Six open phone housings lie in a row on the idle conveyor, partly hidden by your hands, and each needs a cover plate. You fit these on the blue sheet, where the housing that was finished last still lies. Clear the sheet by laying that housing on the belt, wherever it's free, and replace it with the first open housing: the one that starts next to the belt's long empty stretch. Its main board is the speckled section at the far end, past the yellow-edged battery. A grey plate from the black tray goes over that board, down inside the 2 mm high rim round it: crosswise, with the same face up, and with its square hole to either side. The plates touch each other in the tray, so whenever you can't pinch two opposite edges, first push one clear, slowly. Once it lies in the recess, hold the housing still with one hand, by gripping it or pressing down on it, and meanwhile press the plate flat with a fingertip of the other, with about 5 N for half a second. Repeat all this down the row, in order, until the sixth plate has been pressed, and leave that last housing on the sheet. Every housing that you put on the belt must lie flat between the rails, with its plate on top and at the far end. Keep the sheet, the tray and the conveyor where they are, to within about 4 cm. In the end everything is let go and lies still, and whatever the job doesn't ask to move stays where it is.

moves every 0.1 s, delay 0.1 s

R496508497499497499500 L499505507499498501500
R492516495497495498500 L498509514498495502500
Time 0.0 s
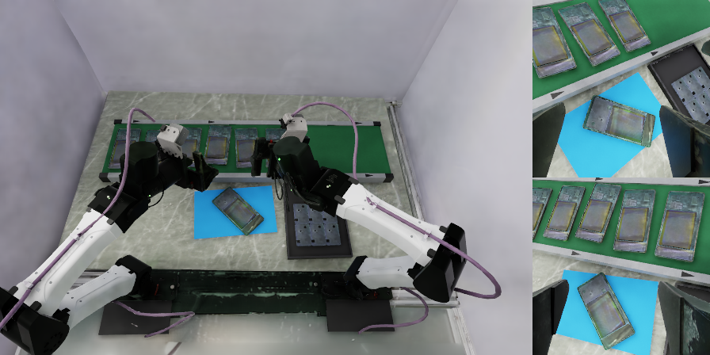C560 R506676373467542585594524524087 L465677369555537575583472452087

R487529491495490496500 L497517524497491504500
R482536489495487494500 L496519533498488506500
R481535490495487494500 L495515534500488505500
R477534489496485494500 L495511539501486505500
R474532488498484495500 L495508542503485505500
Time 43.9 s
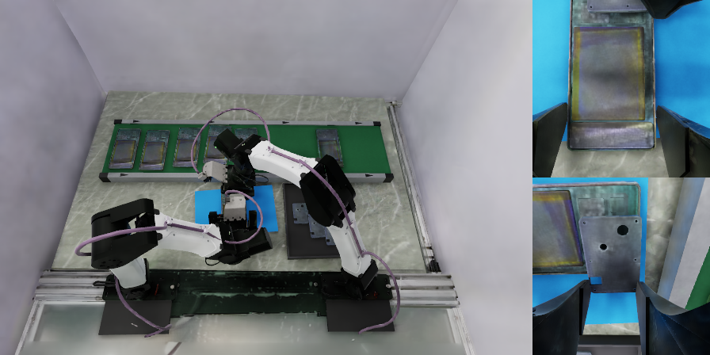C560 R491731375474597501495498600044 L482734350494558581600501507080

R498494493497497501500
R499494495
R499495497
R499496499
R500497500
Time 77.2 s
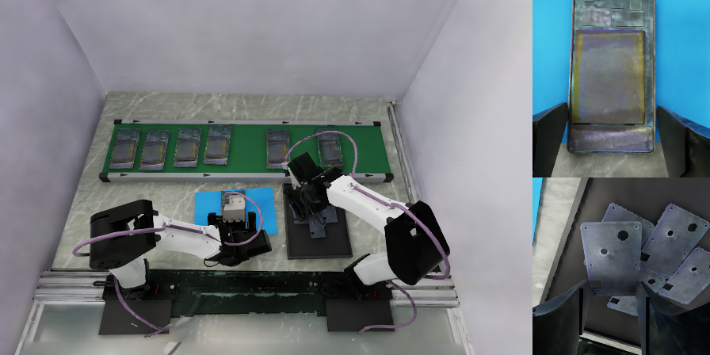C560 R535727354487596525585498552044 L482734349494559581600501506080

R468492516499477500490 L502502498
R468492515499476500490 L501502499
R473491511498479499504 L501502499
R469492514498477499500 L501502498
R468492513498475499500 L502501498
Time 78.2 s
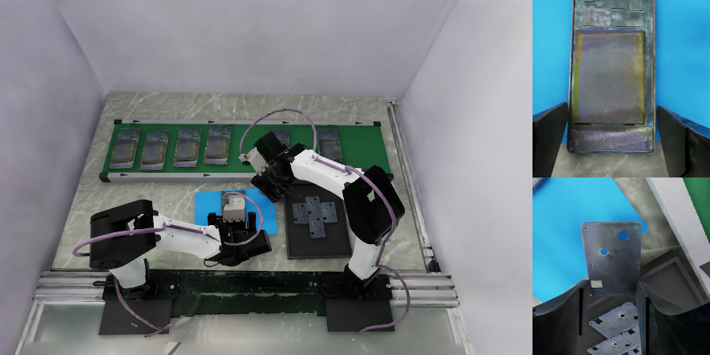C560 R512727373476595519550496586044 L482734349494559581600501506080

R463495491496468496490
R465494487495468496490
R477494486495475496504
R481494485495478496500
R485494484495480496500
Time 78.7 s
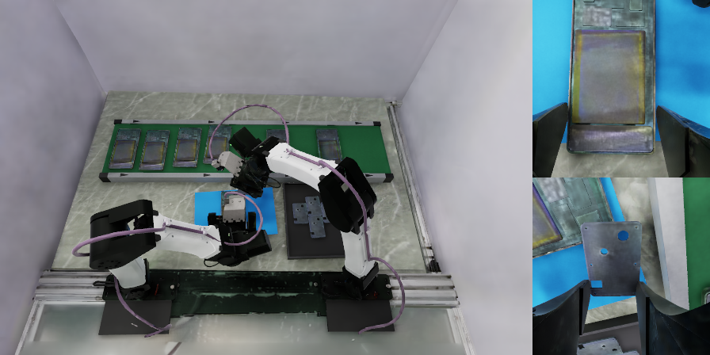C560 R498728375472595512521494598044 L482734349494559581600501506080

R483494485495481496490
R486495485495484497490
R490496484494486497504
R494496484494488496500
R493496485494489496500
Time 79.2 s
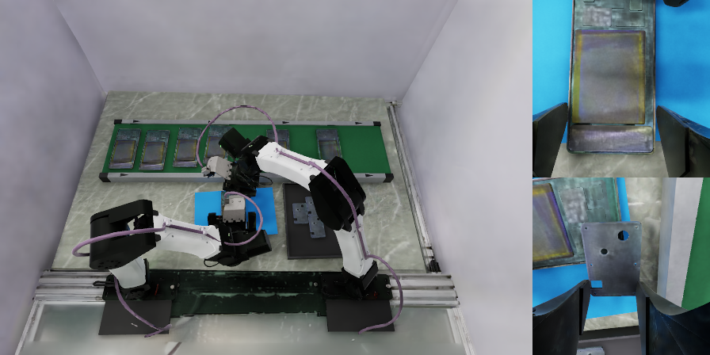C560 R492728375472596507505494600044 L482734349494559581600501506080

R492496485495489497490
R495498484495491497490
R499500484494493497504
R501501485494494497500
R501500486495495497500
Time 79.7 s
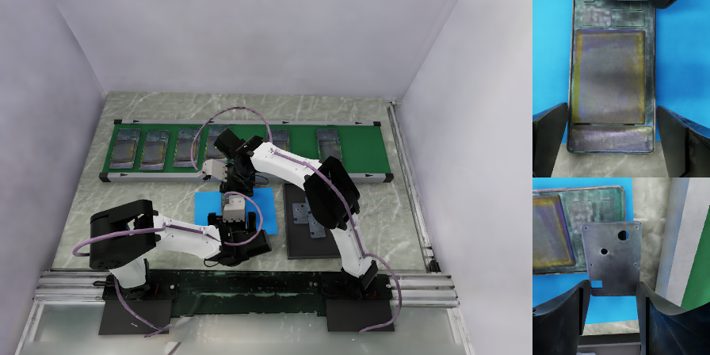C560 R490730375472596505499494600044 L482734349494559581600501506080

R501498487495496497490
R501496487495497498490
R501496487495497498504
R501496487495497498500
R501496487495497498500
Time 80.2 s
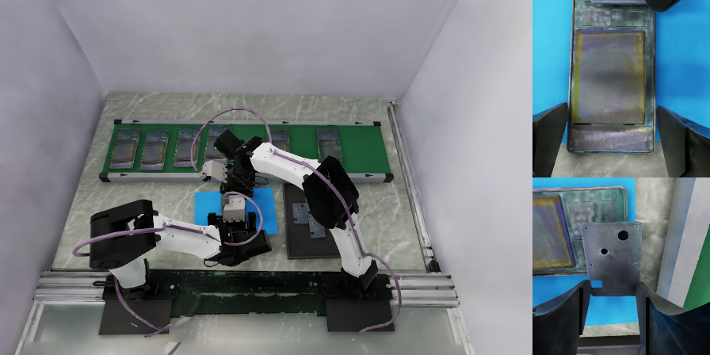C560 R490730374472596505498495600044 L482734349494559581600501506080

R502496487495497498490
R502497489496498498490
R503498492497499498504
R504499495
R503500499
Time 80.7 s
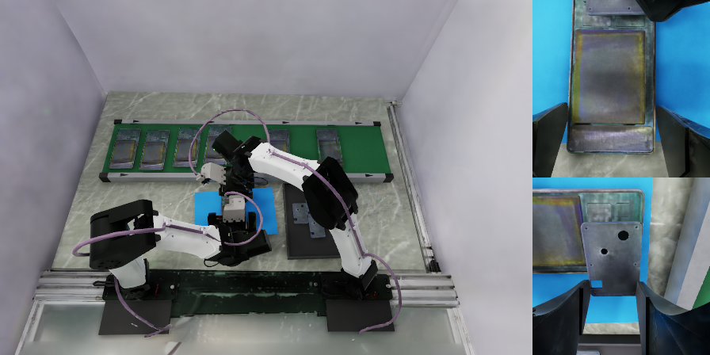C560 R490729371473596500496499600044 L482734349494559581600501506080

R501500500500500499490
hold
R500500502501500500504
hold
hold
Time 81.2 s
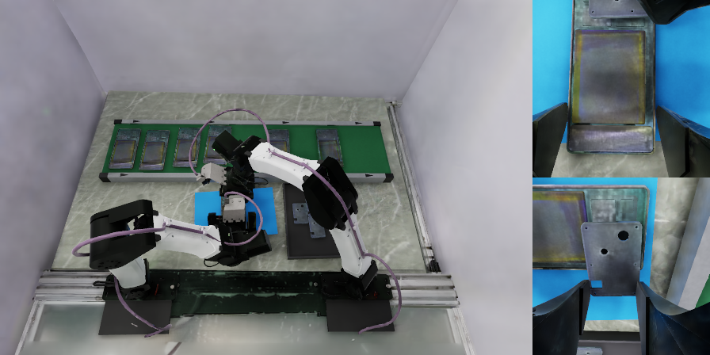C560 R490729371474597499496499600044 L482734349494559581600501506080

R500501501501500500490
hold
R500501501501500500504
hold
hold
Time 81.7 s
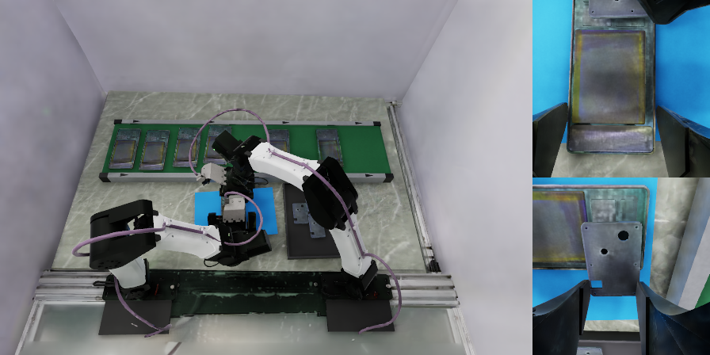C560 R490729371474597499495499600044 L482734349494559581600501506080

R497503501501501501490
R494505501501502502490
R492507500500502503504
R493508499500502502500
R495511497499503502500
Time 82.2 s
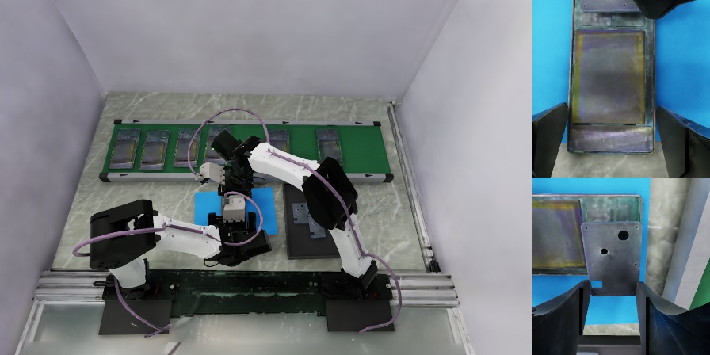C560 R488729372471596502495497600044 L482734349494559581600501506080

R496513496498503502490
R496514496497503502490
R496511496497503501504
R496509496497503501500
R498507495497503501500
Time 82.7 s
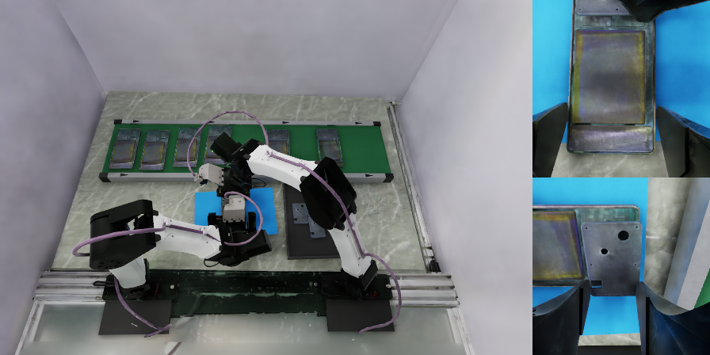C560 R487732372470595502495496600044 L482734349494559581600501506080

R498505495497503501490
R499504495497503501490
R500504494497502501504
R500504495497502500500
R500503496
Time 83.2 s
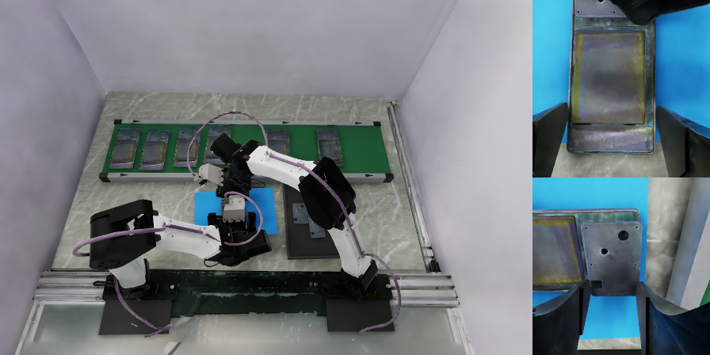C560 R487733372470595502497497600044 L482734349494559581600501506080

R499500498499501500490
hold
R500499500500500500504
hold
hold
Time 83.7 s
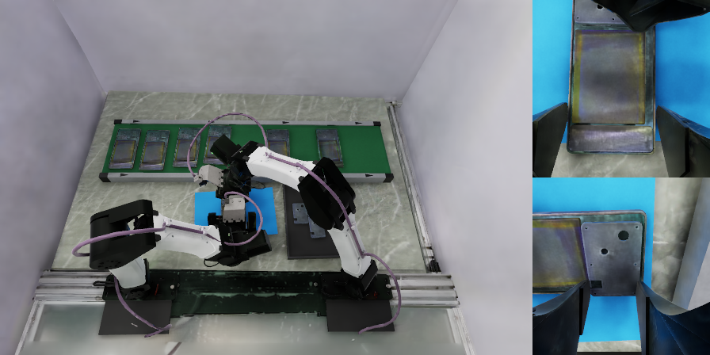C560 R486733371469595501498499600044 L482734349494559581600501506080

R500500501500500500490
R501500501500500500514
R500500501500500500514
R500500501500500500512
hold
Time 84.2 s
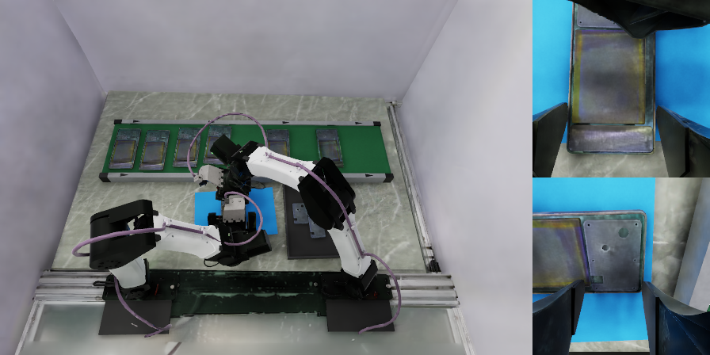C560 R486733371469595501498499600057 L482734349494559581600501506080

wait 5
R497494501
R494489500
R490486500
R487484499
R490489497
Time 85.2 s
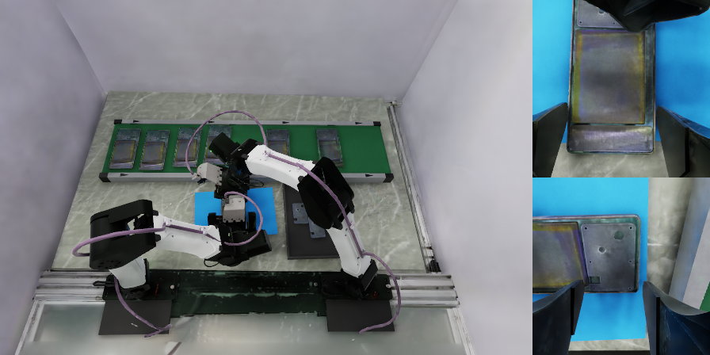C560 R484730372468595502498498600057 L482734349494559581600501506080

R495494495
R500499494499500498460
R502499496499500498460
R501498497500500499460
R500498497500500499481
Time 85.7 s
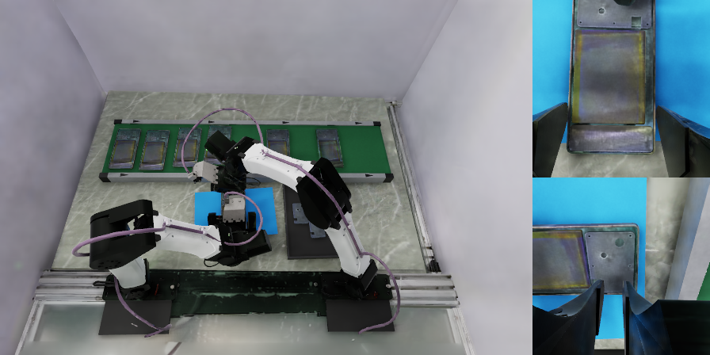C560 R483730372469595501498498600014 L482734349494559581600501506080

R499498498500500500486
R499498498
R499498500
R500498501
R500498501
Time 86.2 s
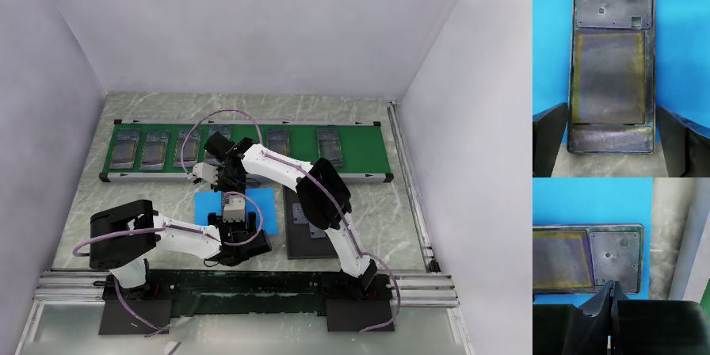C560 R483730371469595500498499600000 L482734349494559581600501506080

R500502501
R500506501
R500509501
R500513501
R500513501
R501516500
R502518500
R502519500
R503521500
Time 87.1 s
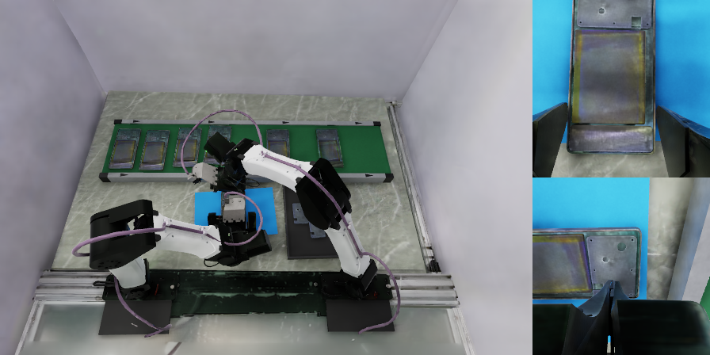C560 R482731371468595501498498600000 L482734349494559581600501506080

R502521500
R502519500
R502516500
R502513500
R503512499
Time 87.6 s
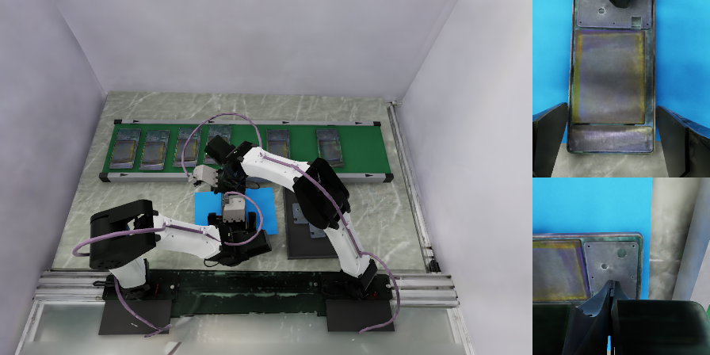C560 R482734371468595501498498600000 L482734349494559581600501506080

R503512499
R503512499
R504511499
R504510499
R503510499
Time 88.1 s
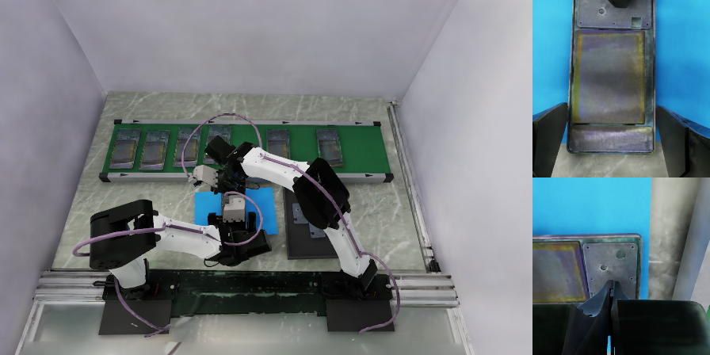C560 R482734371468595502498497600000 L482734349494559581600501507080

R503510499
R504510499
R503510499
R503509499
R504510499
R504510499
R504510499
R503510499
R504501499
R504491499
R510481499499505498500
R517470499499509498500
R529469499499517498500
R539467501499523498500
R544469502501527499519
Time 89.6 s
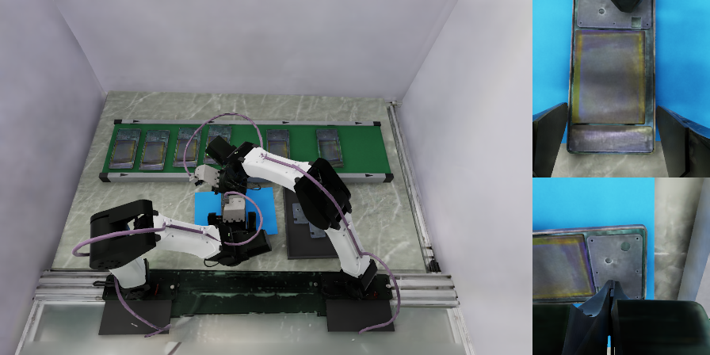C560 R486733369471596501506500600000 L482734349494559581600501507080

R546472507502530500519
R545477507503530501518
R541480506504530501500
R538480503505530502500 L502492503
R536479501505530503500 L504483506
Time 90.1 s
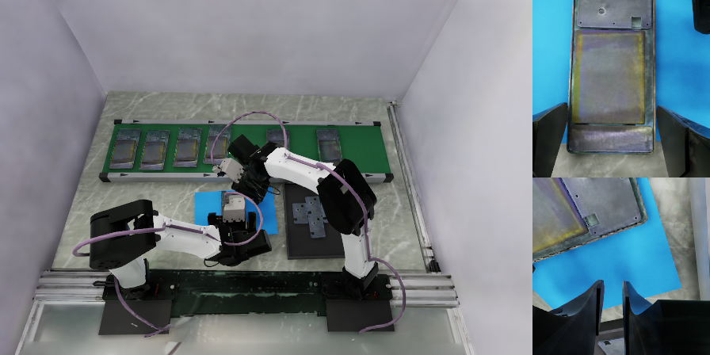C560 R503730367477597508539501592019 L482734349494559581600501507080

R533480499505528503540 L504468505
R531480498505527503540 L504454504
R526482499506523503531 L500446505
R525484498505522502500 L492438511506499505490
R525485499505521502500 L485435518509498508490
